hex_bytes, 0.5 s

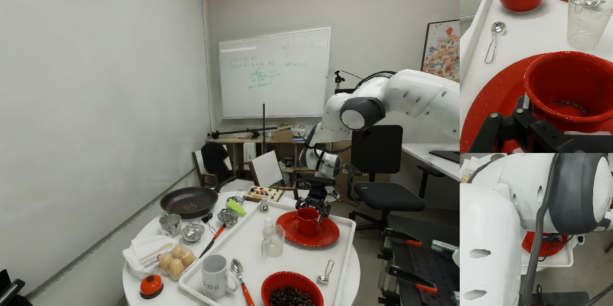R 305 532 835, -53 47 -70, -79 2 61, 81. Camera 595, -1 26 97, 100 5 0

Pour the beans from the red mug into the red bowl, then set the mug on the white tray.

B0C6CB9467103A99918BD
